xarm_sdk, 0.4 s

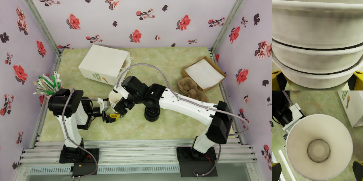R 225 71 216, 33 55 -76, 85 -52 -1, 92. L 241 113 67, 19 -97 -12, -98 -20 4, 76. Camera -168 8 965, 51 0 -86, -2 -100 0
right.set_servo_cartesian([225.1, 71.4, 216.3, -179.6, -40.3, 58.3])
right.set_gripper_position(839)
left.set_servo_cartesian([241.5, 113.3, 67.2, 163.3, -82.6, -62.1])
left.set_gripper_position(690)

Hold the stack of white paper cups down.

right.set_servo_cartesian([225.3, 71.1, 216.2, -179.7, -40.3, 58.4])
right.set_gripper_position(850)
left.set_servo_cartesian([237.8, 119.9, 67.5, 167.5, -82.8, -66.8])
left.set_gripper_position(682)
